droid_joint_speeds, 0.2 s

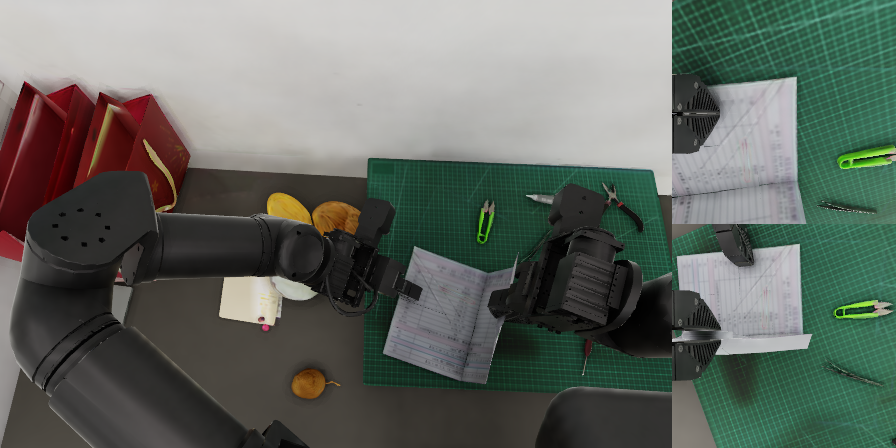R joints -94 -36 98 -149 -174 -44 -85, 239 -53 159, 0 -1 -100, -33 -95 1, 9. L joints 72 126 38 -125 131 18 12, 283 65 15, -5 -55 -84, -35 -78 53, 0. Camera 131 207 856, 32 1 -95, 5 -100 1

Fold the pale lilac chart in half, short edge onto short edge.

[0.16, 0.47, -0.09, 0.43, 0.09, -0.04, -0.08, 1.00, 0.00, 0.00, 0.00, 0.00, 0.00, 0.00, 0.00, 1.00]
